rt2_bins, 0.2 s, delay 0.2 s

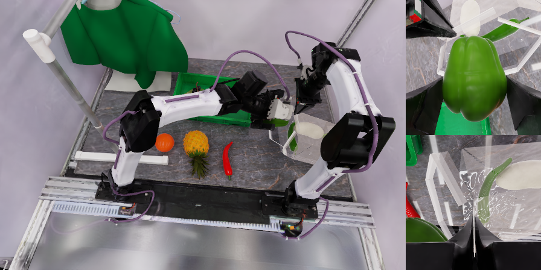R 314 -305 194, 18 7 -98, 1 -100 -7, 1. L 270 -211 207, 7 -87 -48, -88 17 -44, 77. Camera -184 13 837, 49 2 -87, 8 -100 2

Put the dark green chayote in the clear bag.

0 128 128 128 128 128 128 255 128 118 119 128 125 126 143
